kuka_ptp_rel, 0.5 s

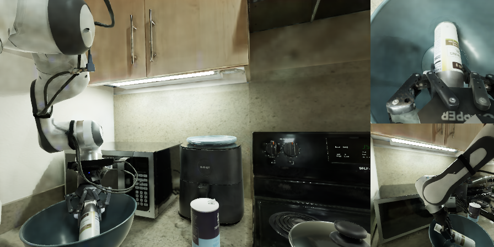R joints 21 25 13 -111 -14 103 -8, 413 226 84, -35 -41 -84, -77 64 1, 53. Camera 10 -272 391, 92 38 -1, 38 -92 -2

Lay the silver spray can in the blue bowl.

PTP_REL {A1 0.01, A2 1.85, A3 0.01, A4 0.42, A5 -0.50, A6 0.76, A7 0.40}
GRIP(31.5)
